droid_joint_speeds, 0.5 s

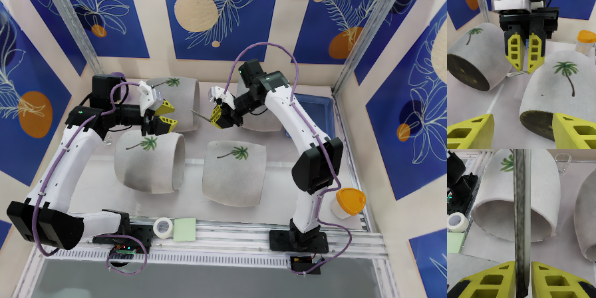R joints 27 108 111 -70 -52 -56, 308 0 289, -15 81 -57, 99 13 -7, 10. L joints -9 71 75 -45 56 37, 274 117 350, 29 -88 -37, -95 -30 -2, 43. Camera -180 -42 930, 51 1 -86, 3 -100 1

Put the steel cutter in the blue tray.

[-0.26, -0.03, 0.01, -0.10, 0.16, 0.18, 1.00, 0.05, -0.07, -0.05, 0.07, -0.09, -0.10, 0.53]
